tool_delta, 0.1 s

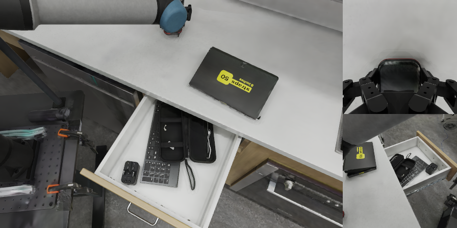R 1 623 717, -3 98 20, 99 1 10, 70. Camera 653, 0 89 45, 100 0 0

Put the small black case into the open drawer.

R503500468498501500486
